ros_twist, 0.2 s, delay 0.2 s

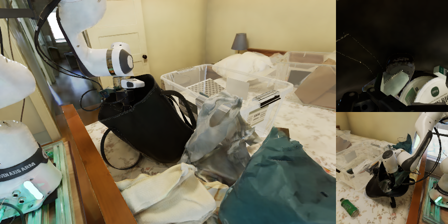R 365 92 123, -15 -25 -96, 21 94 -28, 88. Camera 193 -550 544, 45 75 -49, 84 -53 -5

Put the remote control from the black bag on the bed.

twist: {linear: {x: 0.004, y: -0.039, z: -0.083}, angular: {x: -0.01, y: 0.13, z: -0.03}}
gripper: {position: 0.088}
